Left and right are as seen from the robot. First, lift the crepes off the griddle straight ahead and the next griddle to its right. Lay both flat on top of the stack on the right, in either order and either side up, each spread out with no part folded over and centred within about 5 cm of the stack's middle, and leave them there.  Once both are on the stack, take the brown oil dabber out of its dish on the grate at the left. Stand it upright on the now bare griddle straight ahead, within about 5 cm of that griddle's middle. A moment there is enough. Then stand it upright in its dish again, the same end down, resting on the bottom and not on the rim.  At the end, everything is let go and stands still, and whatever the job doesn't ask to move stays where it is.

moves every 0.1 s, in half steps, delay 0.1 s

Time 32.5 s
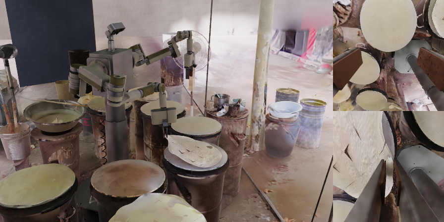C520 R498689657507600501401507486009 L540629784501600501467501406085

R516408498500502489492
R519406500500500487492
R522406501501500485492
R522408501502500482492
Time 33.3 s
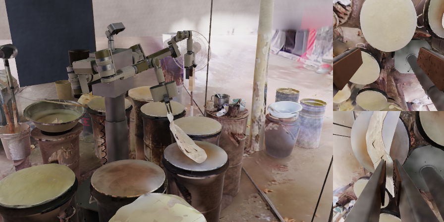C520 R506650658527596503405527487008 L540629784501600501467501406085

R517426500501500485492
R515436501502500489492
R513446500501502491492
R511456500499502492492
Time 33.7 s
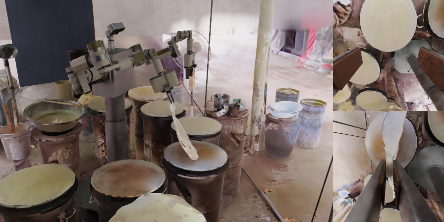C520 R509635658536593505408536487008 L540629784501600501467501406085

R508464499500500494492
R504478501
R503486501501500497492
R502494499
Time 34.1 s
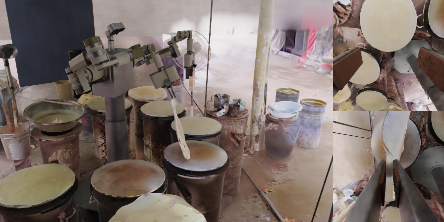C520 R510629658539592505409540487008 L540629784501600501467501406085

hold
hold
hold
hold
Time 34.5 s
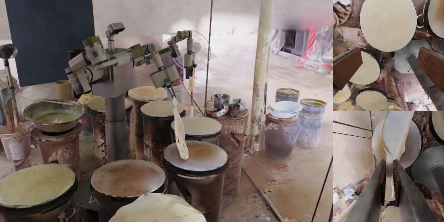C520 R511628658540592505409540488008 L540629784501600501467501406085

hold
hold
hold
R501500496
R503498490
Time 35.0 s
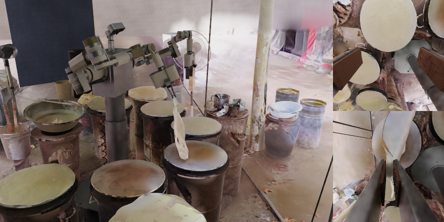C520 R511628658540592505409540488008 L540629784501600501467501406085

R508496480499502498492
R511494471501504496492
R517492458501506496492
R522490448501508496492
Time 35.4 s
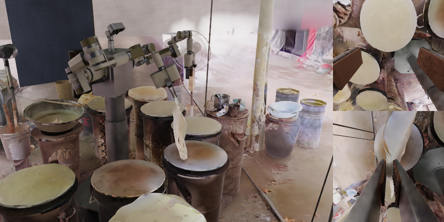C520 R513626653542591504410543489008 L540629784501600501467501406085

R526488436500508494492
R529486426499510492492
R533488412501512491492
R538488404501512491492
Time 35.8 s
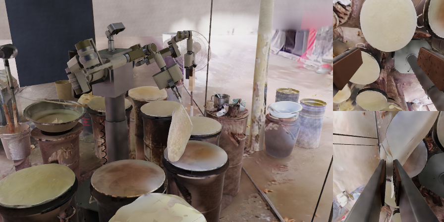C520 R519623638547588501412547495008 L540629784501600501467501406085

R541490394500516489492
R544492389500516489492
R544496385499516490492
R544498385498516488492
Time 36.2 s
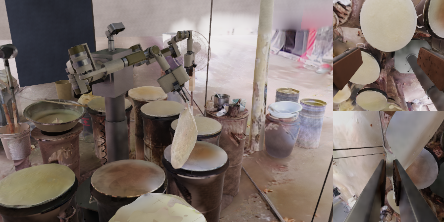C520 R529621615554584495416555504008 L540629784501600501467501406085

R543502387498516488492
R544506385498516488492
R545508387498516488492
R544510385498518488492
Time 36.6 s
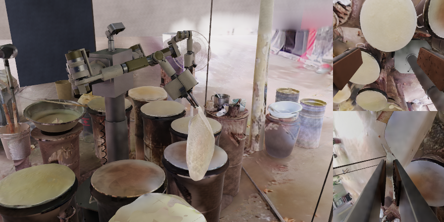C520 R539621591562578487423563512008 L540629784501600501467501406085

R544512385498516488492
R541512388499514490492
R538512387499514490492
R538510385496512489492
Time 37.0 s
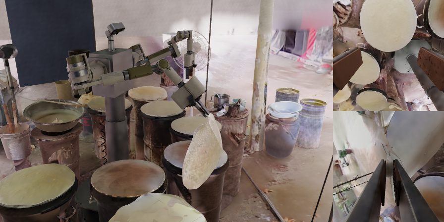C520 R549622566567571479431570520008 L540629784501600501467501406085

R536510381497510491492
R535512384499508490492
R533510382499508490492
R529510384497506492492
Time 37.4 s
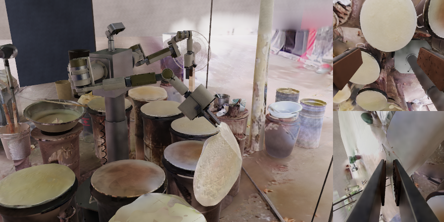C520 R557623539571565472439576523009 L540629784501600501467501406085

R527510384497504492492
R525510385497502492492
R515510393497500492492
R507512400499500492492
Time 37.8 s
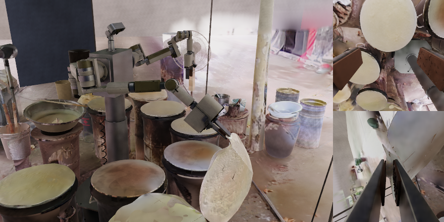C520 R563625514575559469445581521009 L540629784501600501467501406085

R493516413
R480518426499500496492
R465520438499496498492
R452526447502494499492
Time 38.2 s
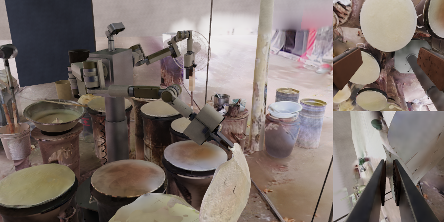C520 R561628497577556470447583519009 L540629784501600501467501406085

R438528463503494501492
R423532468502494506492
R407534482503494508492
R394536493503492509492
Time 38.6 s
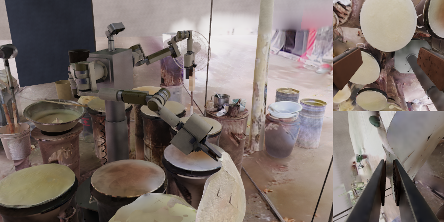C520 R547634489577558475444581517009 L540629784501600501467501406085

R384540496502490512492
R381542500502492512492
R382544503505492515492
R381544504504490518492
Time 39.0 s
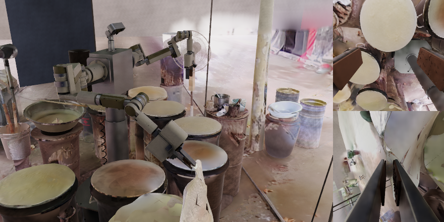C520 R523644490573566482436575514008 L540629784501600501467501406085

R384546503503492516492
R386548502504492518492
R387552504503492520492
R389554503503494520492
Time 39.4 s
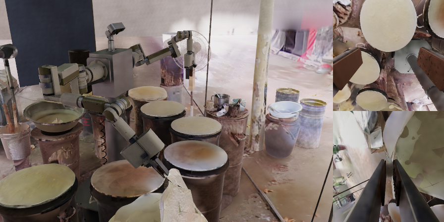C520 R498654492564576489425565511008 L540629784501600501467501406085

R392560506503494520492
R396564505503496520492
R399570504504496522492
R405574506504496522492
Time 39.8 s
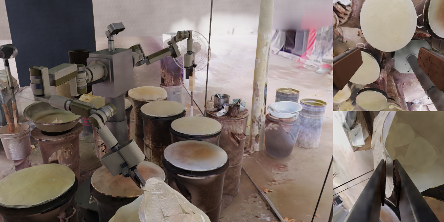C520 R475668493552585494415552508008 L540629784501600501467501406085

R415582505502498523492
R421588505502498523492
R434588506504498522492
R444586505503498520492
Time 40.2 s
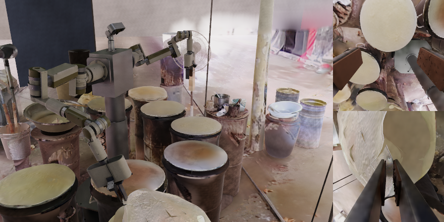C520 R457686494537593496407537507008 L540629784501600501467501406085

R455580503502500518492
R463576504502500516492
R473566503500500513492
R480558505502500512492
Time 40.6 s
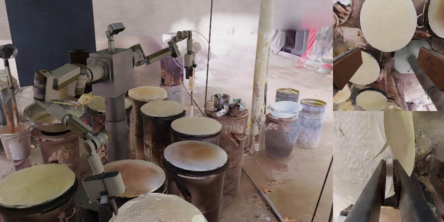C520 R448702495524597498403524507008 L540629784501600501467501406085

R491548503501500510492
R498540501
R498526501501500504492
R499516503
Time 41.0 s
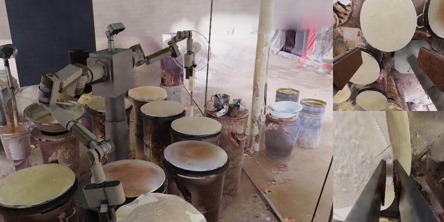C520 R446711495519598498402519507008 L540629784501600501467501406085

R503508501
hold
hold
hold
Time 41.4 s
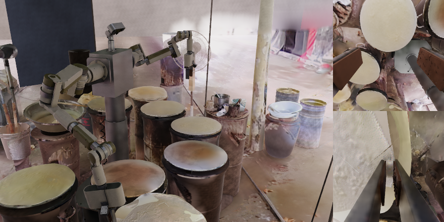C520 R446713495518598498402518507008 L540629784501600501467501406085

R500500500500500500540 L505504507
R498500501500500500540 L507508514499498498500
R498492501500500500540 L518516532499494496500
R498486501500500500536 L526524548501490496500
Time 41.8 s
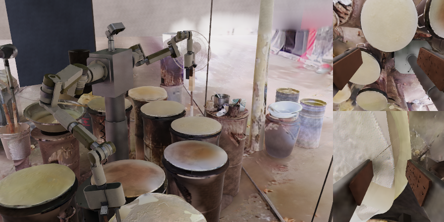C520 R446713495518598498402518507054 L541630786501600501468501405085

R498468501500500500522 L536534566500486494500
R496452499 L543542580499486490500
R495432493 L550550595499482490500
R494418489 L556554603499480490500
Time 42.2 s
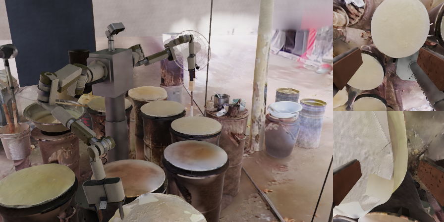C520 R445706495517599499402517507083 L550638801508600501478503403085

R496406482 L554554604499480490500
R499398479 L552554605500480489500
R503396471 L552554605500480489500
R508398468 L554554604498480488500
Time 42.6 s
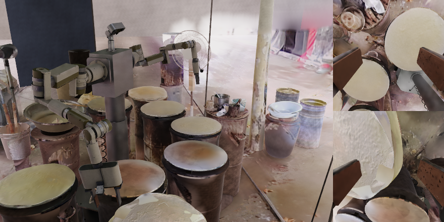C520 R443686492517599499402517507083 L562649823517599502492503400085

R509400465 L552554605499480490500
R509398465 L551554607500480489500
R510404467 L554556606500480489500
R510412469 L551556603499482492500
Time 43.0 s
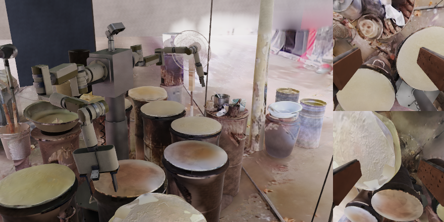C520 R443665484517599499402517507083 L575661845526597504507502400085

R508428476 L548560593499484492500
R509444482 L545562584499484492500
R506464487 L542568564500488494500
R504478492 L538574552501492496500
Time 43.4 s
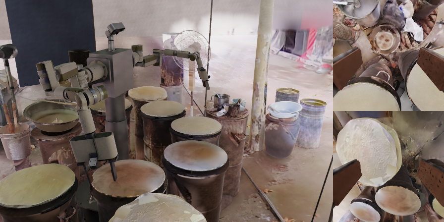C520 R444651479517599499402517507083 L586674863532595506519500402085

R501488497 L531572534
R502496499 L524570519
L519560510
L515548505
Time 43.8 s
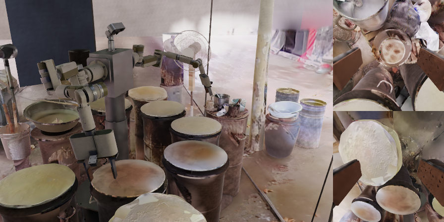C520 R444649479517598498402517507083 L593688870533594507522500402085

L511530500
L504518501
L503510501
hold
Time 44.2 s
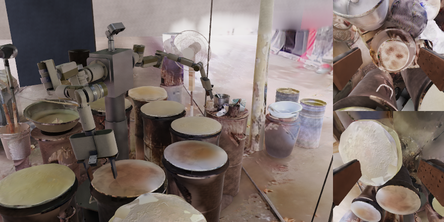C520 R444649479517598498402517507083 L595694871533594507522500402085

hold
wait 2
L501508497
L502516493
L501536491
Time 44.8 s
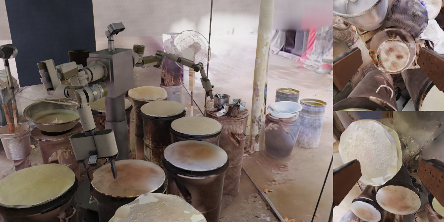C520 R444649479517598498402517507083 L595696870533594507522500402085

L501552491
L498558494
L497558499
L498540501
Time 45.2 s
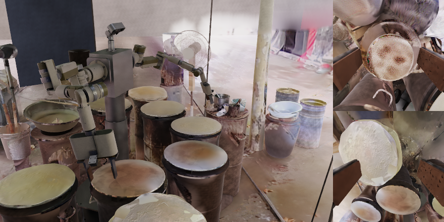C520 R444649479517598498402517507083 L595706869533594507522500402085

L498526501
L500512500
hold
hold
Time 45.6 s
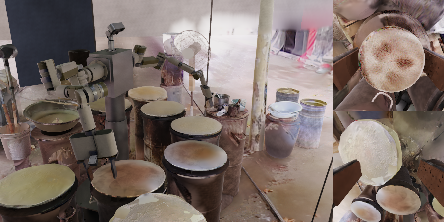C520 R444649479517598498402517507083 L595711869533594508522500402085

hold
L500500500500498500473
L500500500500498500473
L500500500500500500490
